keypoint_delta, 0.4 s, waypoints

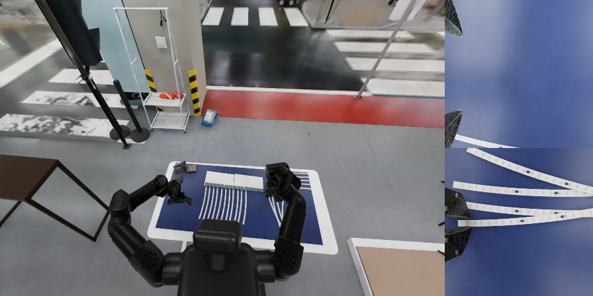R 312 1292 637, -1 100 0, -99 -1 -13, 10. L -294 1247 541, 0 100 0, 100 0 -3, 95. Camera 1308, -1 76 65, 100 2 0

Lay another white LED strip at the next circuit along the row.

R501485498498499500509499501 L500500500
